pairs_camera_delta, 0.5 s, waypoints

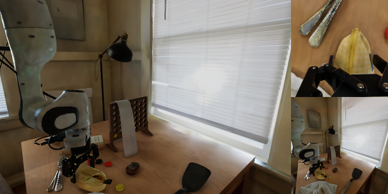R -247 312 642, 0 97 23, 52 -19 83, 87. Camera 470, 0 -97 -23

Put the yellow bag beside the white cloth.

position x=+0 y=-75 z=-18 rotation rx=+0.1 ry=+0.0 rz=-0.1 grip=+1
